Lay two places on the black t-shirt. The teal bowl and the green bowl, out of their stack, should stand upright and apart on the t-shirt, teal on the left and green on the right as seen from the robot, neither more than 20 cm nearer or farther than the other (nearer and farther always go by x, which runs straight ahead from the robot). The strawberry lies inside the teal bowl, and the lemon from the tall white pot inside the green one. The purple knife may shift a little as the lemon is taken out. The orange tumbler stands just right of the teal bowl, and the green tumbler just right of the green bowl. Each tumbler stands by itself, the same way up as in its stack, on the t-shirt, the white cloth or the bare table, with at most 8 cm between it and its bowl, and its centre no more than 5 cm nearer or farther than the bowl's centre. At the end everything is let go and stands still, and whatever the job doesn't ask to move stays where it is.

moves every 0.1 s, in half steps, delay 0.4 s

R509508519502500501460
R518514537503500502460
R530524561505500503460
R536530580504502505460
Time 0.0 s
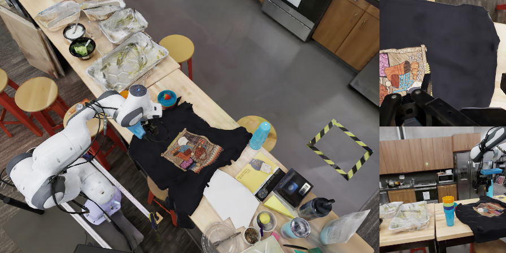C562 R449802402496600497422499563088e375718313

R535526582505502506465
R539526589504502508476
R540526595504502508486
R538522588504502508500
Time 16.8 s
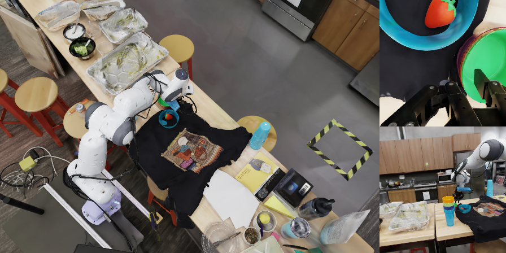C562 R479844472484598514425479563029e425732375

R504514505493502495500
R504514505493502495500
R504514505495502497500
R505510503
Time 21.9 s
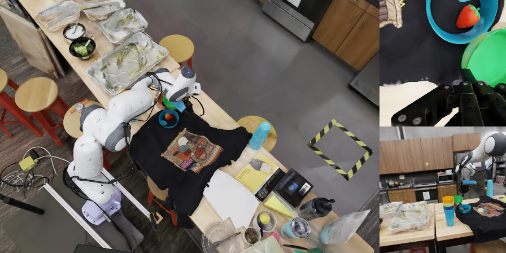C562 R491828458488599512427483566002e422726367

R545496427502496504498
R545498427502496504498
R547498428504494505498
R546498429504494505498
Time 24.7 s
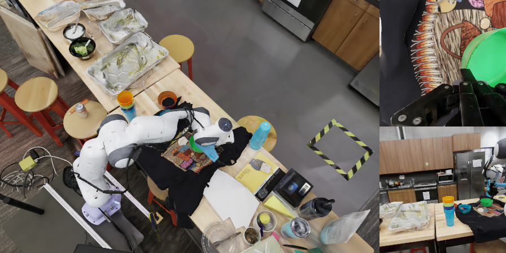C562 R530842396486599509426484566002e436729356

R517518514507498500498
R517514514508498499498
R517512514508498499498
R517510514508498499498
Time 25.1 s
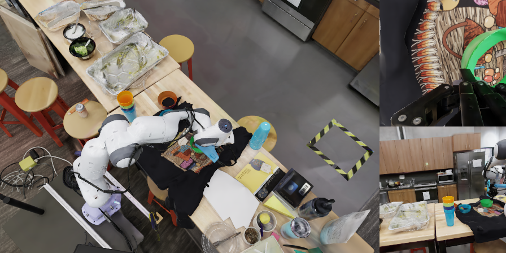C562 R531845396486599509426484566002e437730356

R513510512507498500498
R511508508
R510504507
R508500506
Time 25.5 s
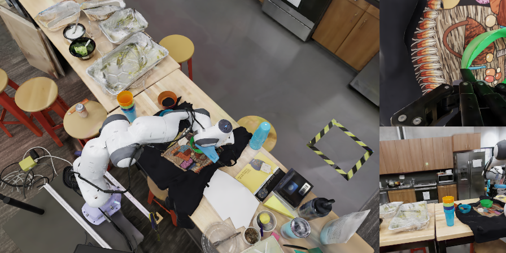C562 R531846397486599510426483565002e437730357

R505498503
hold
hold
hold
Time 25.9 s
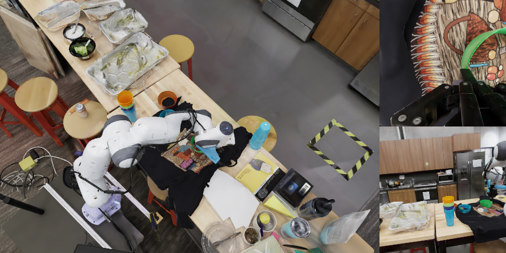C562 R533847398486598512426481564002e439731356

R497498498
R497498498
R497498498
R497498498
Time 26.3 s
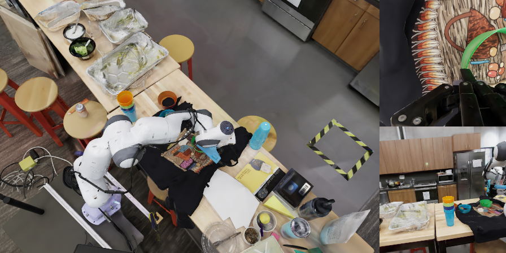C562 R533847398487598513425482564002e439732357

R497498498
R497498498
R497498498
R497498498499500502528
R497498498499500502528
R498498499498500499525
R500498500498500499515
R500498500498500499505
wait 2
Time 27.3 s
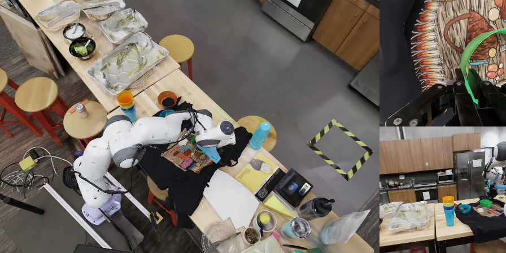C562 R533847398486598512426481564019e439732357

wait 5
R503474495
R507448490
R519438467497496498527
R529436445498492496527
R533448437498490496524
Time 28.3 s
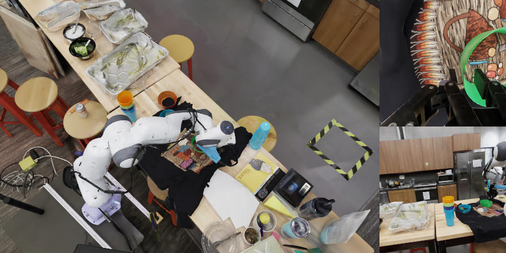C562 R533847398486598512425481564029e439732357

R538464426496486495514
R541476419496484495500
R544484418496482495500
R546484415497480493500
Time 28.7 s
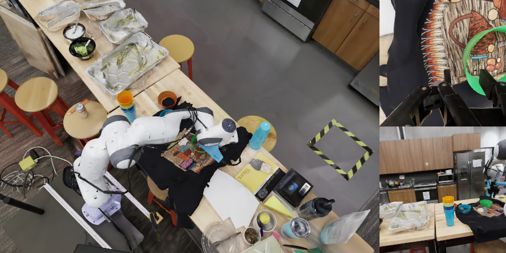C562 R536838395488599511424484563047e437730355

R549484414497480493500
R546484418497480493500
R548484419496480492500
R549486417495480494500
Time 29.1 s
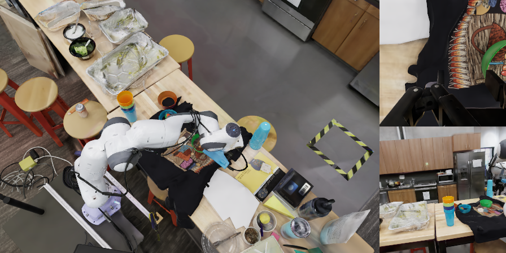C562 R542833383491599508420488559057e438729352

R550488420495480494500
R552488420495480494500
R556490417496480492500
R555492419496480495500
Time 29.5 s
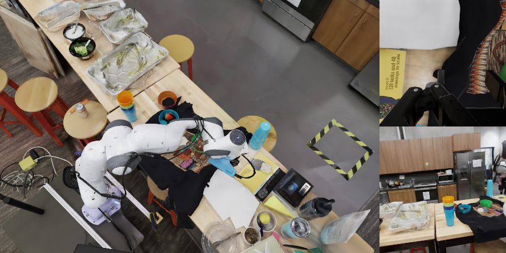C562 R549830371496600506416493553057e439729349

R556494417496480495500
R559494417495478494500
R558494419495480494500
R559494417495480494500
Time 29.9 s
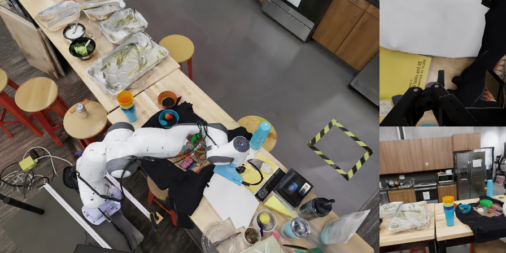C562 R555826359500600503412498547057e440730347

R562494416496480492500
R561494418496480492500
R562494416496480492500
R563496415496480492500
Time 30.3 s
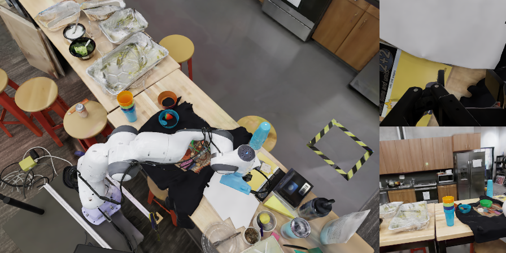C562 R562823347504600501408503540057e442731344

R564498418496480492500
R565502416496482495500
R565506416496482495500
R565510419498484496500
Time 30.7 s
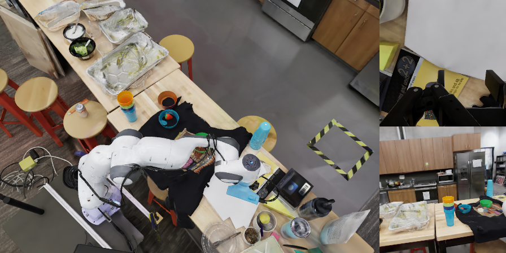C562 R569820335508600499406508533057e445733341

R565516419498484496500
R566520422501486496500
R564522428502488497500
R553520450504490498500
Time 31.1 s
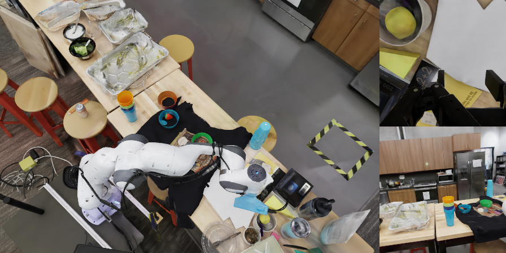C562 R576818322512599497404512526057e450737337

R549522462507492497500
R545522471508492499500
R540522475508492499500
R537522475508492499500
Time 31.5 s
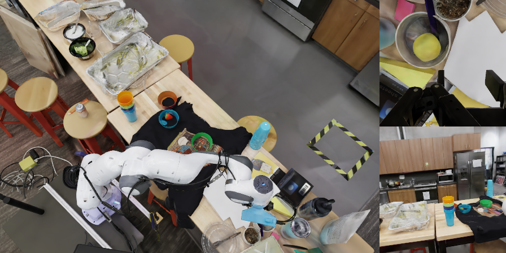C562 R582818309514599494404515522057e455743334

R534522480508494499500
R532522483508494499500
R531520488508494499500
R528520488508494499500
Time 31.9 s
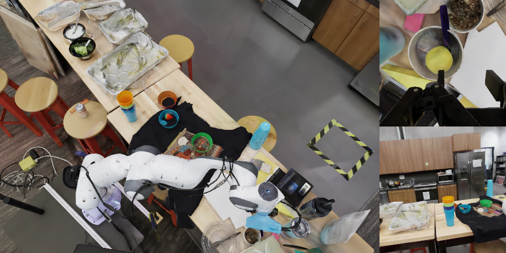C562 R586819303514599494403515521057e459748331

R527518490508494499500
R526518491508494499500
R522518496510494497500
R520516500510494497500
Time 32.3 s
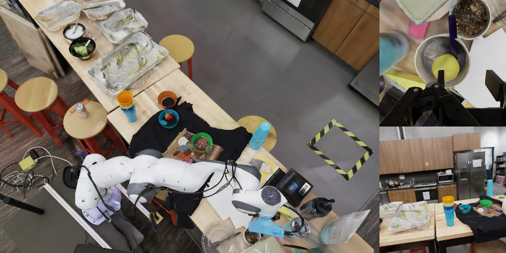C562 R588820300514599493403515521057e461752329

R515516503510494497500
R514514505508494499500
R514514505508494499500
R514514505508494499500
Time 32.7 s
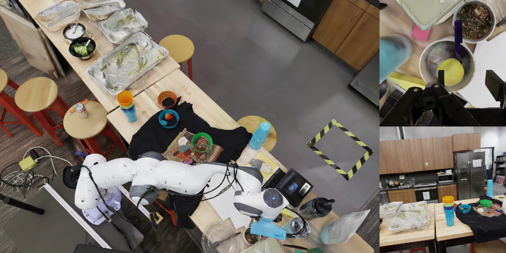C562 R590821298514599493403515520057e463755328

R512514501508494499500
R508512499506496499500
R504506501
hold
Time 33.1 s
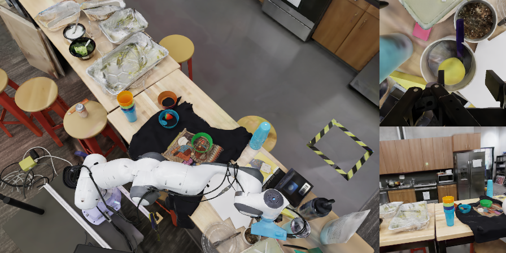C562 R590821298515599495403515520057e463756327

R499496504
R498496503
R497498500
hold
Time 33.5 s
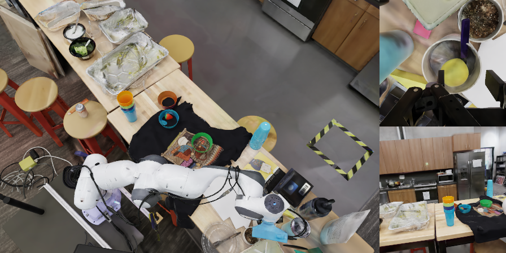C562 R592823298515599498403515518057e465758326

R497500500
hold
hold
hold
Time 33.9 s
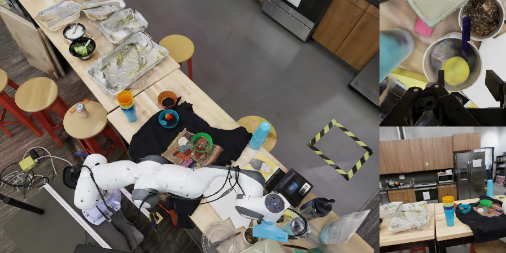C562 R592823298515599498403515518057e465759326

hold
R502508501497486500493
R507514505494472501493
R513522507492460501495
R518528506492454501500
R523532502490452500500
R527534497490452500500
R523538492490462500500
R521540488491474499500
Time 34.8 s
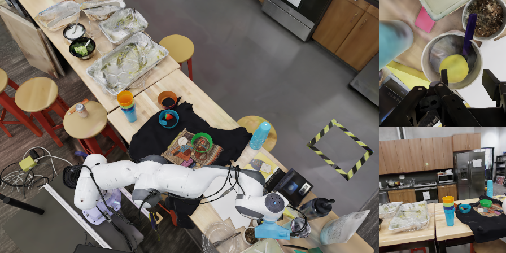C562 R592824299515599499401515505049e465760326

R518536486493484500500
R518528486494490498500
R518522488495494497500
R514518490495496497500
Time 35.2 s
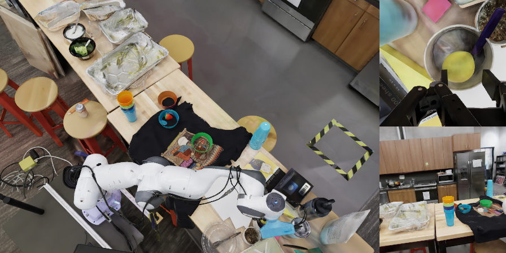C562 R594829302514599500402514483049e467764325

R515518493495498497500
R513518495495498497500
R513520495493498495500
R515516493493498495500
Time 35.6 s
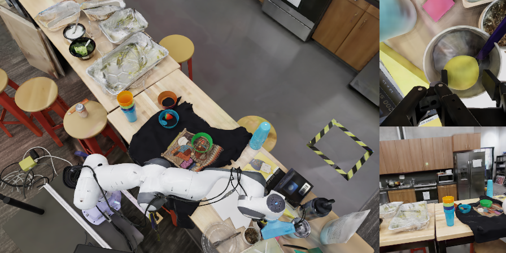C562 R595834302513599500403513478049e468767325

R513512492493498495500
R509510491495498497500
R509506491495498497500
R509506491495498497500
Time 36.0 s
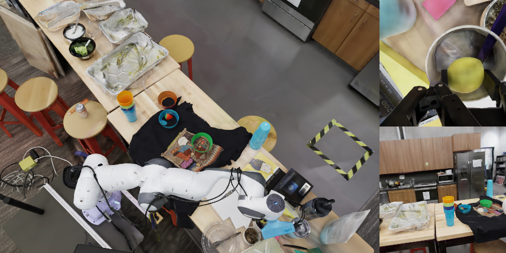C562 R596835302513599500403513478049e469768325

R509506491495498497500
R506506492
R503506492
R500506493
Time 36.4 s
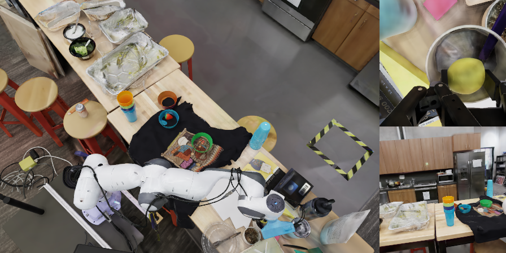C562 R596836302514599500403513478049e469768325

R499504494
R498504496
hold
hold
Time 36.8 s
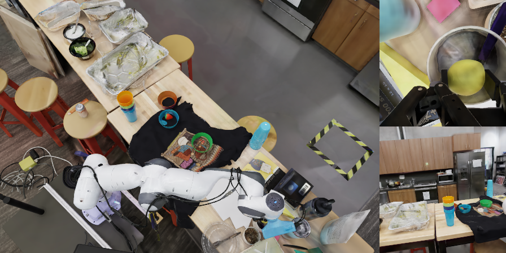C562 R597836302515599498404514476049e469769325

hold
hold
R499498502500500500489
R499498502500500500489
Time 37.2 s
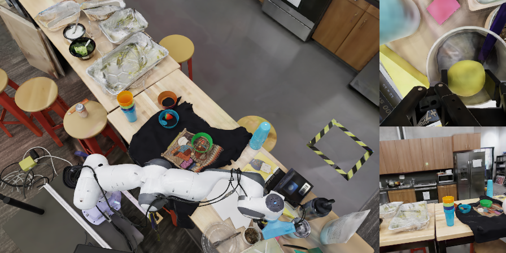C562 R597837301515599498404515477049e469769325

R499498502500500500491
hold
hold
hold
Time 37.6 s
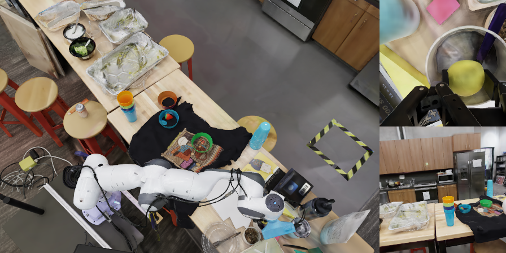C562 R597837301515599498404515477043e469769325

hold
hold
hold
hold
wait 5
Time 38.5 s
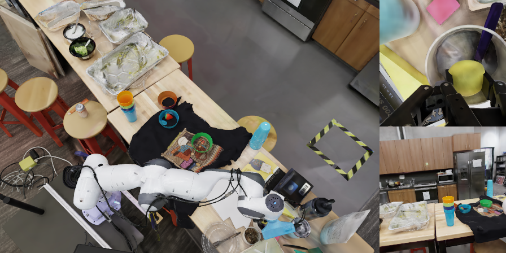C562 R597837301515599498404515477038e469768325

R496476502
R493452503
R488422503
R479400505
R463408525501508506500
R449422547501516506500
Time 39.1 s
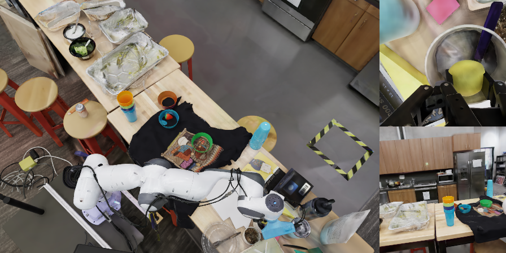C562 R597836301516599498404515477038e468767325

R452452547501518506500
R443480560503524507500
R439498562501528506500
R438506559501530506500
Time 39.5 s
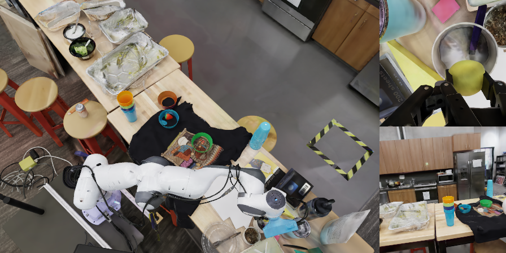C562 R596824303517599498404516477038e466762326

R435508564501532506500
R434504566500534503500
R437502561500534503500
R436500562500534503500
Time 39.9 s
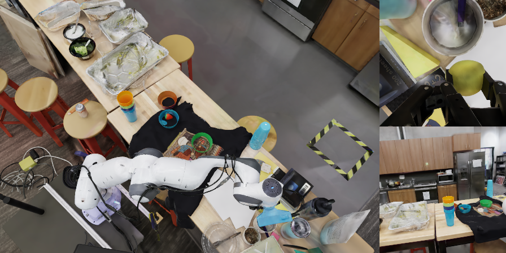C562 R589820313514599498402514486038e461751331

R436498562502536501500
R441498559500534500500
R441498561500534500500
R441498561500536500500
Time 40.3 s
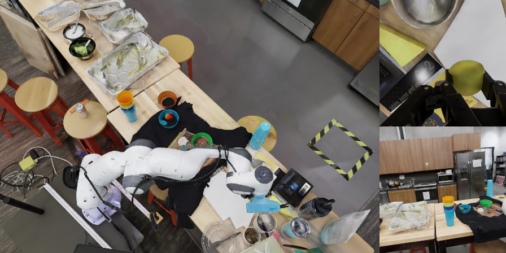C562 R581822324511599498401511499038e455743336

R447498558500534500500
R448498559500536500500
R448496559502536501500
R452496557501534498500
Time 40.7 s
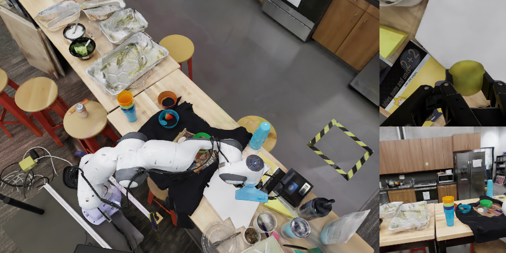C562 R572823336509600497401509513038e448736340

R451496558501534498500
R453496560501536498500
R455494556500534500500
R455494559500536500500
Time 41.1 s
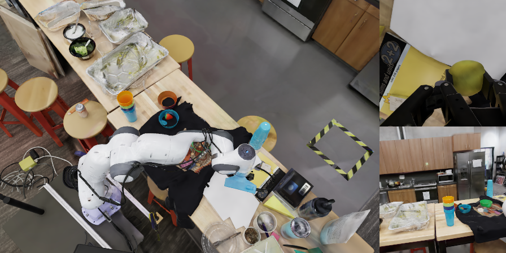C562 R564824348506600497404507527038e443732344

R457494560501536498500
R459494557501534498500
R458494559501534498500
R459494561501536498500
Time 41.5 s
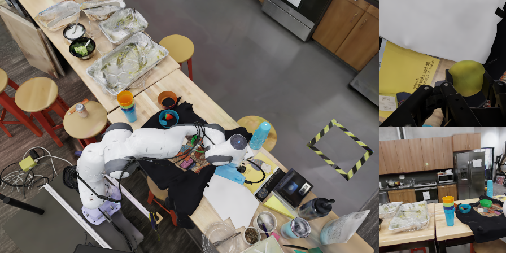C562 R555826359504600498409505541038e438728346

R460494560501536498500
R460494563501536498500
R461496565501536498500
R463494562501534498500
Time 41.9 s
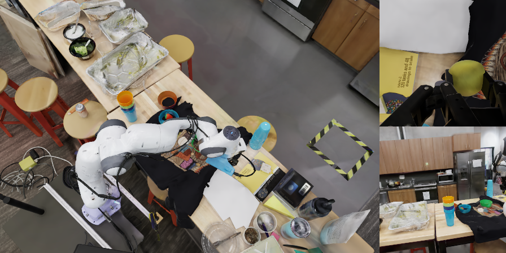C562 R548827369503600498414503551038e434726348

R464498565501534498500
R462500567501534498500
R465500563501532498500
R465508563501528498500
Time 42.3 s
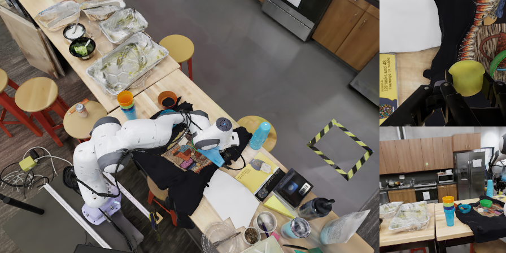C562 R539828381501600499424502565038e430724350

R469514561501526498500
R472518556501524498500
R485512538501520498500
R492512531501516498500
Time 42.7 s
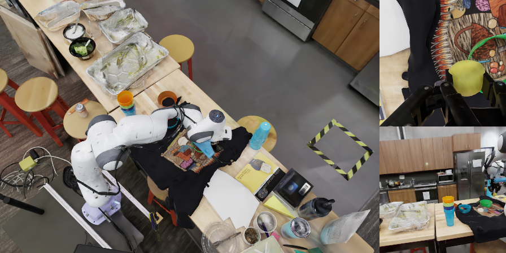C562 R531830392500600499433500574038e427723351

R500512524500512497500
R503512524500512497500
R504512522500510497500
R508510520500510497500
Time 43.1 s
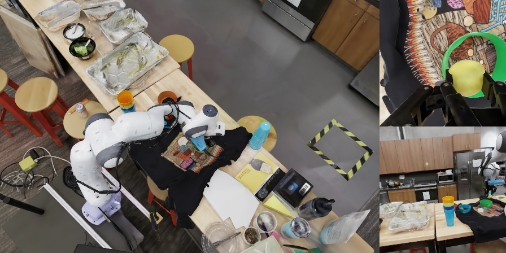C562 R524834401499600500438500579038e425723353

R513510516501510496500
R514508515501510496500
R514508515500510497500
R514508515500510497500
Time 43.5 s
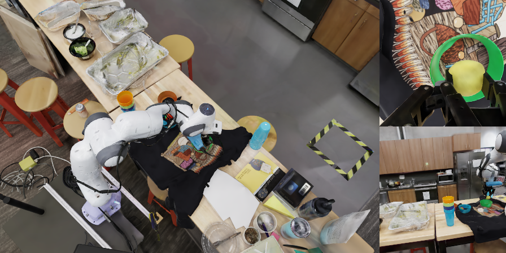C562 R521837404499600500440499580038e425723354

R517506514500508497500
R521504512500508497500
R524502507500508497500
R525500506500508497500
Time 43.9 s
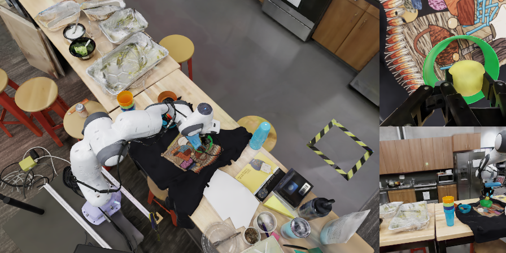C562 R519838406499600500441499580038e425723355

R527500504500508497500
R527500504500508497500
R527500504500508497500
R525500503498508499500
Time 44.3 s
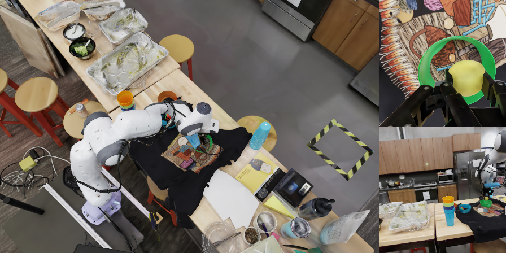C562 R518839407499600500441499580038e424723355

R520498502
R517498500
R510498500
R504498498
R497498498
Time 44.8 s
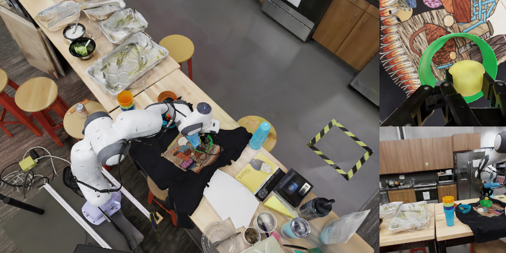C562 R520839408500600500443500582038e425723355

R492498497
R492496497
R494496498
R496496499
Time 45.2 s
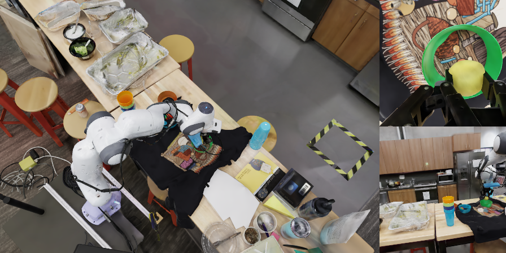C562 R522839408501600500444500583038e427724356

R496498499
R497498500
R497498500
hold
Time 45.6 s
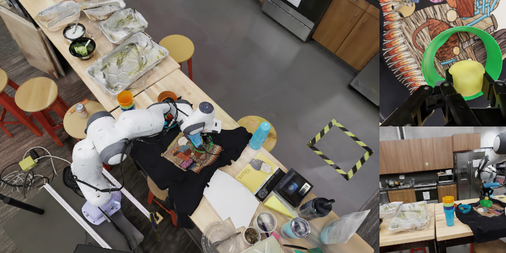C562 R522839408500600499444500583038e427724356

R498516499
R498536499
R498560499
R501580498
R504580501
R506570502
R507554505
R505542506505500496500
